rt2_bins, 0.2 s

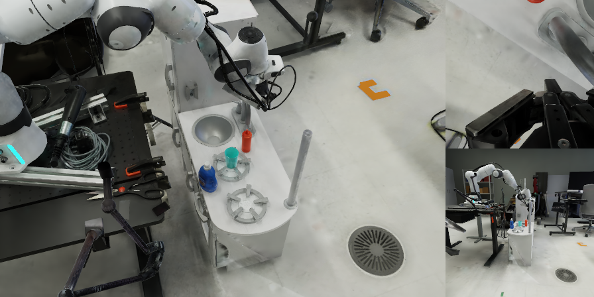R 736 157 163, 20 16 -97, -62 78 0, 0. Camera 358 -840 1202, 15 62 -77, 97 -23 1

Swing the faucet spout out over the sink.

0 115 130 120 128 128 128 255
